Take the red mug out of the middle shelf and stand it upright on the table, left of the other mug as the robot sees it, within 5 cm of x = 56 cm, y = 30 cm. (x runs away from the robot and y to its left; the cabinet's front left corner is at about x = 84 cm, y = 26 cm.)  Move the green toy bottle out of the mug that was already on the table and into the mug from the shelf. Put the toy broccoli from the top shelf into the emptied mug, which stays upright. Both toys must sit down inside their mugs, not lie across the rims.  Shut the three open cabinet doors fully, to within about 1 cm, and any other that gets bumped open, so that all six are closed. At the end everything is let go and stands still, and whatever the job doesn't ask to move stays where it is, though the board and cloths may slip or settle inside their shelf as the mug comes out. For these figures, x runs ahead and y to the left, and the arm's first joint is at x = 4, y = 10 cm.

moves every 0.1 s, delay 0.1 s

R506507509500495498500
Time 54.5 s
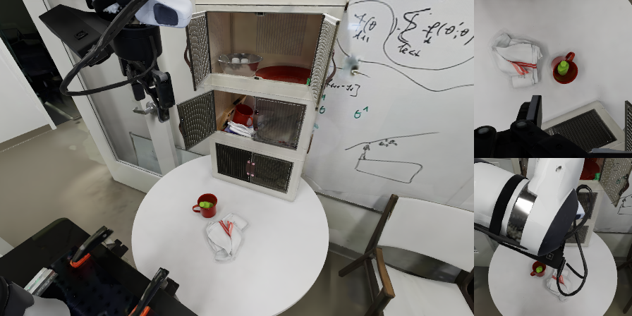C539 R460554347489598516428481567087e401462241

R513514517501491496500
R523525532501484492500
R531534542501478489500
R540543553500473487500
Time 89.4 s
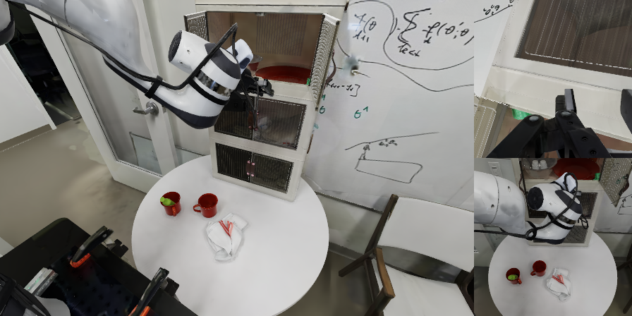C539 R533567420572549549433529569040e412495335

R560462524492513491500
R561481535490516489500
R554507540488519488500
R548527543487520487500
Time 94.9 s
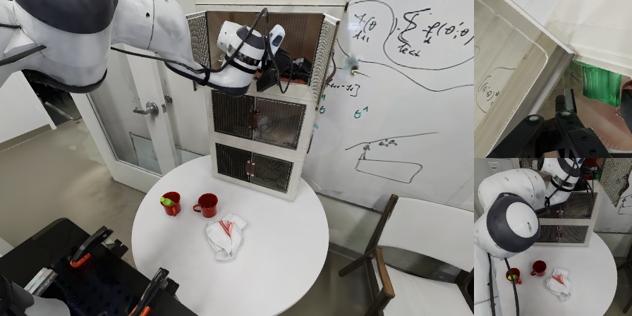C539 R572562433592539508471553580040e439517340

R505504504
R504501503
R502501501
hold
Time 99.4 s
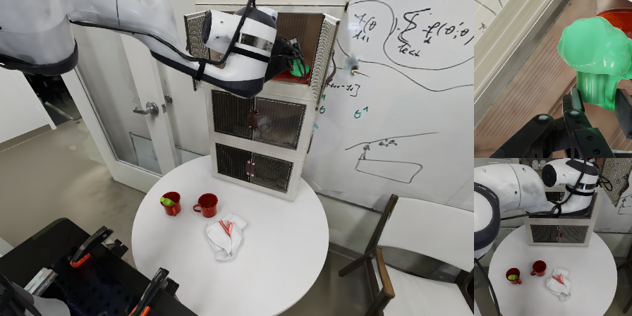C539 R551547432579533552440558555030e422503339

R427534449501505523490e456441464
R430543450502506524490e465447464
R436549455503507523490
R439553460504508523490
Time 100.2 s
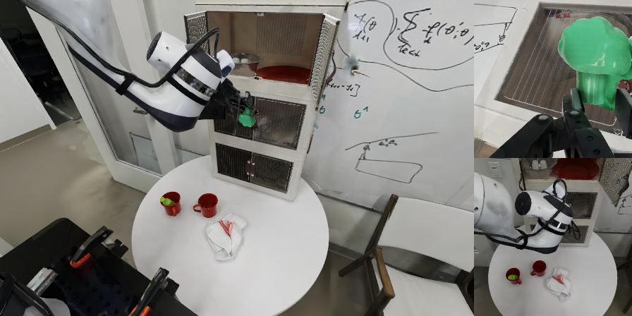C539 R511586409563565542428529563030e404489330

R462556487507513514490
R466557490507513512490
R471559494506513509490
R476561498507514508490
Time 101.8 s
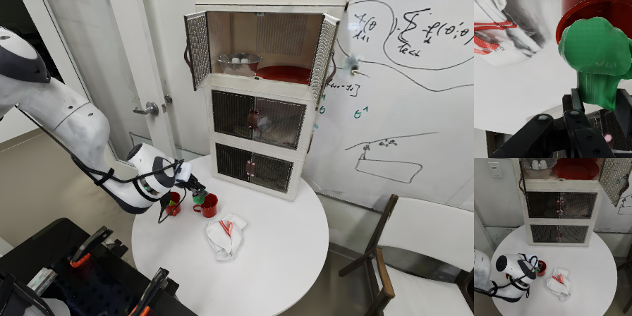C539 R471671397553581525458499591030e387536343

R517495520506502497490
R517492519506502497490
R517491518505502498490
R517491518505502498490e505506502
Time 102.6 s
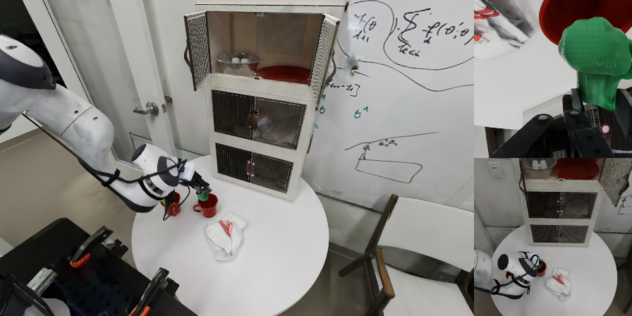C539 R475670402555579528460496591030e388540344

hold
hold
hold
R498498500
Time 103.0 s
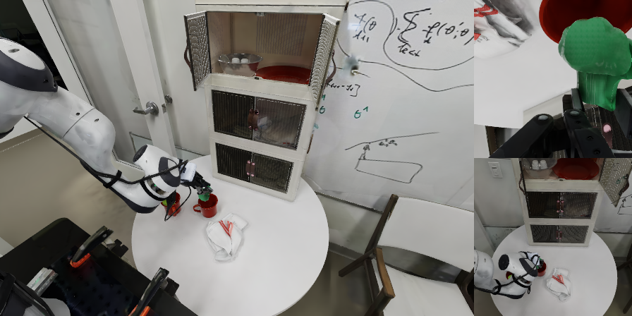C539 R475671402555578528460496591030e388542344

R498498500
R498498500
R498499500
R498499500
R498499500
R498499500
R499508500
R499518501500500499490
R500527501
R501536501
R502536500499500498490
R503533500
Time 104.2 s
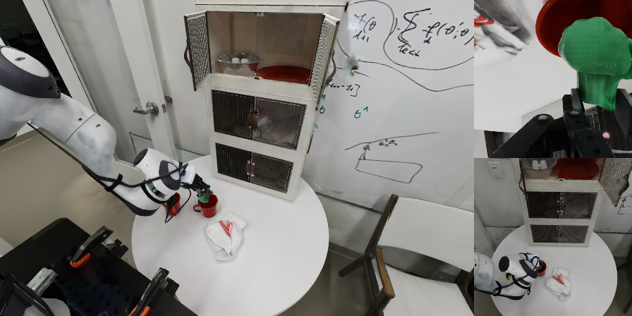C539 R475676403556578529459496591030e388546343

R503528500
R503524501
R502523500
R502523500
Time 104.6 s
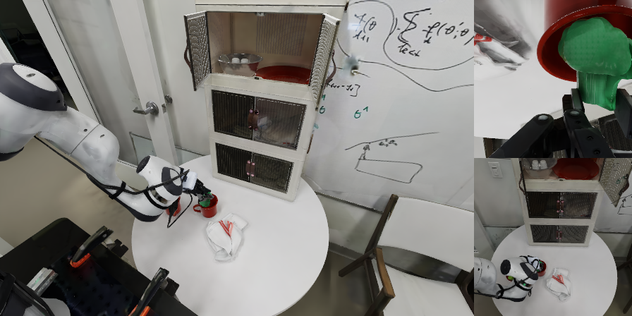C539 R475682403556578529459496591030e388553342

R502522499
R502522499
R502518498
R502514498
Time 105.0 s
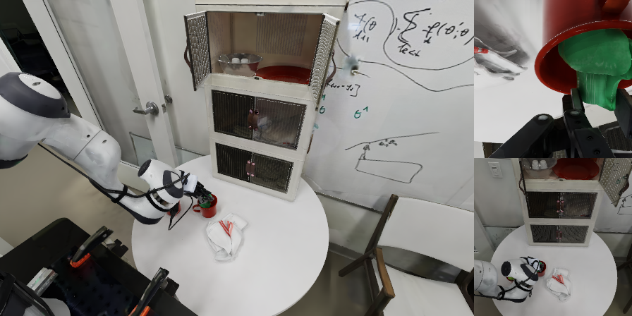C539 R475686403556577529459496591030e388556342

R502511498
R502509498
R502508498
R502507498
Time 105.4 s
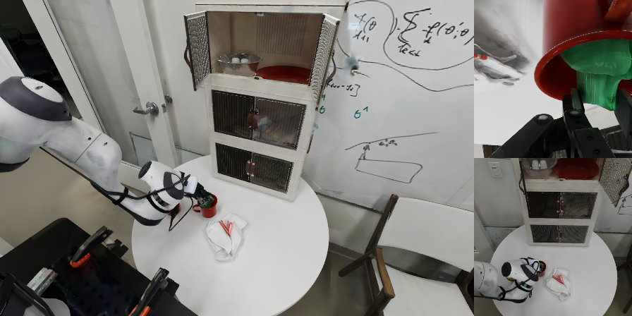C539 R475688403557577528459496591030e388558341

R502505499
R501503499
hold
R501500500
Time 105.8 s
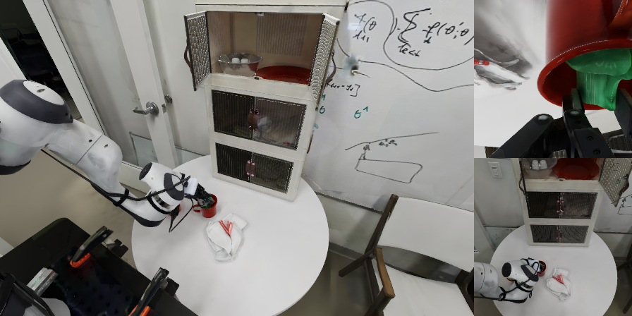C539 R475689403557577528460497591030e389559341

R501500500500500500514
R500500500500500500506
R500500500500500500506
hold
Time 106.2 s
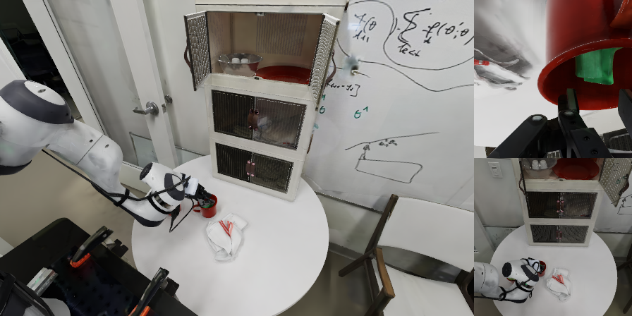C539 R476689403557577528460497591036e389559341

hold
hold
hold
R497490499
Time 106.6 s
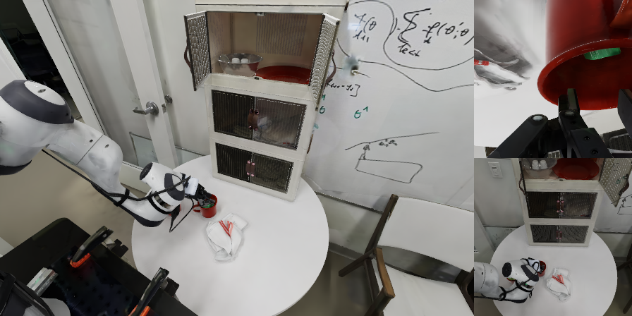C539 R476689403557577528460497591036e389558341

R495479498
R492461498500500500482
R488443497500500500482
R483423499500501499467
R478411499500502499477
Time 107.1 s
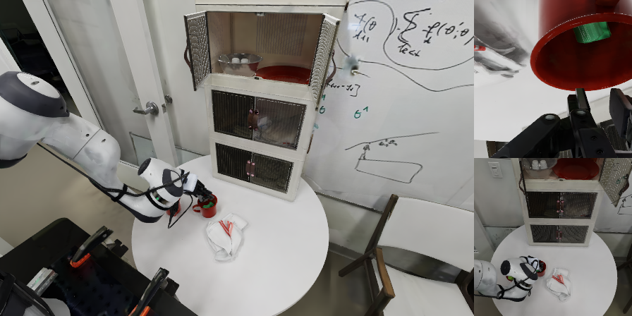C539 R475682405557577529461495592019e387553342

R474403498499503499485
R473401495498504500495
R473402493498504500500
R473403491498504501500
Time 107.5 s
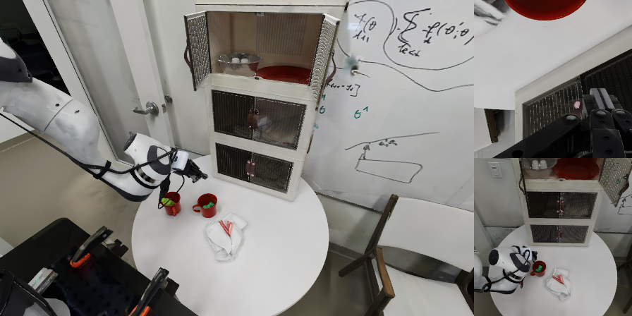C539 R470657410560574530464492593000e379534339

R475405491497504501500
R475406491497504501500
R476407493498504501500e479426453
R476408494498504501500e481433450
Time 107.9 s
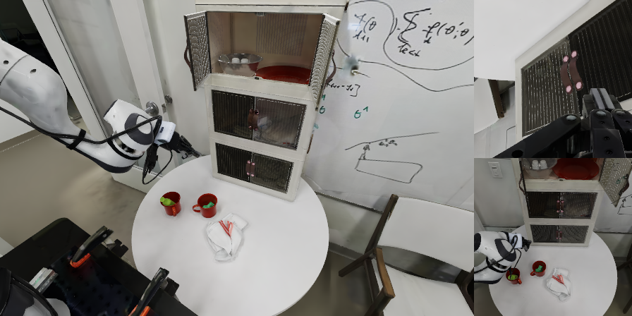C539 R465626414563572528468492595000e371511330

R476411496499504501500
R477413498499504501500
R480413500500504502500
R483414502500504502500
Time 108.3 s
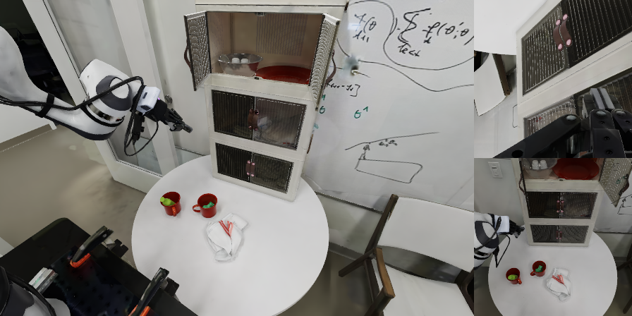C539 R459598417566570525473491596000e366498317

R486414506500503501500
R488414510501503501500
R490415514501502500500
R493415516501502499500
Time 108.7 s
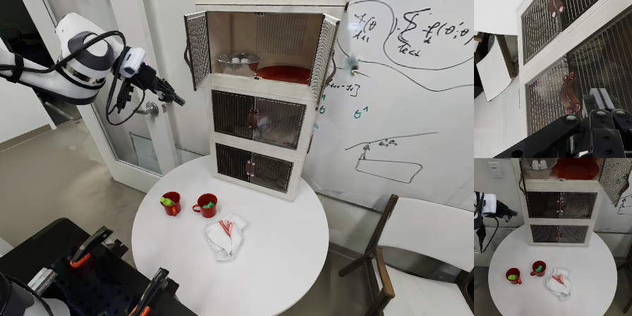C539 R457576420568570523478489597000e364490309

R496418517500502499500
R499419518500501498500
R503422517501501498500
R506425516
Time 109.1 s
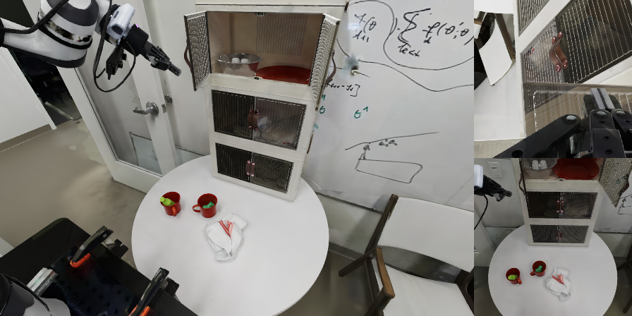C539 R457549426571567522481488597000e365486305

R511428514501501498500
R515430513
R524439508500497498500
R532447503499494499500
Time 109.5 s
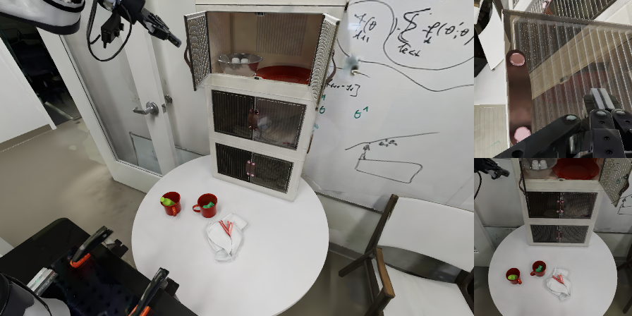C539 R460532429573565522483487598000e368483305

R540466495497488500500
R544480491495483501500
R547491495495479502500
R548499497495477503500
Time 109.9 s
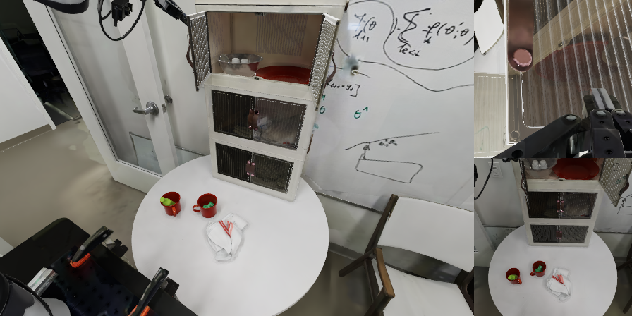C539 R475520428572564526473492596000e377477304

R548502504495476504500
R546503511495475504500
R542503522495474504500
R539499529496474504500
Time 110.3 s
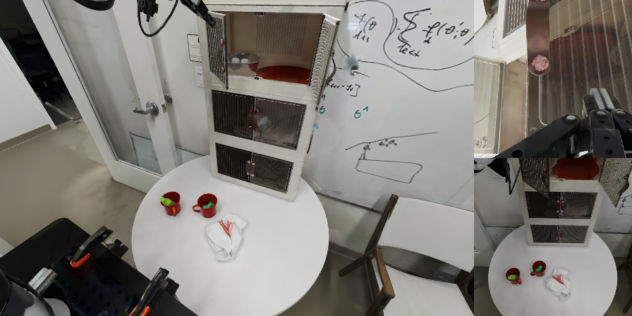C539 R493523427565568534455499589000e392471304

R533492534498476503500
R529486535499478502500
R521485533500483501500
R516488531501488500500
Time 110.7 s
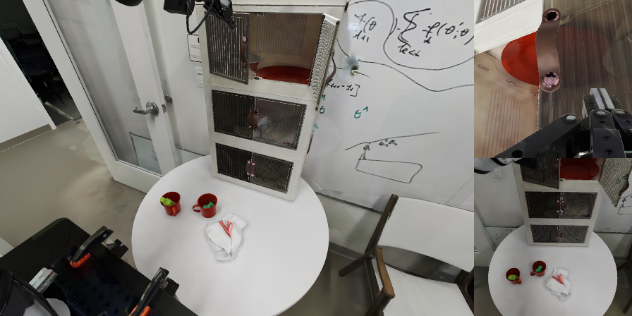C539 R505523435555572543438500579000e408469307

R508492527501493499500
R504497522500495499500
R502500519499497498500
R502502516
